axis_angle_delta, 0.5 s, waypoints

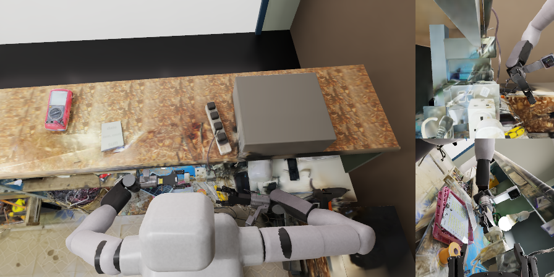R 210 -105 157, 21 97 -8, 53 -5 85, 70. L 311 41 109, 1 -100 3, -100 -1 1, 47. Camera -4 -44 1218, 42 -2 -91, -7 -100 0

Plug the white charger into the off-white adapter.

right position: 0.0 0.0 0.0; gripper: 7.0
left position: 1.3 -0.4 -0.4; rotation: 0.02 -0.70 -0.72 0.8; gripper: 0.2
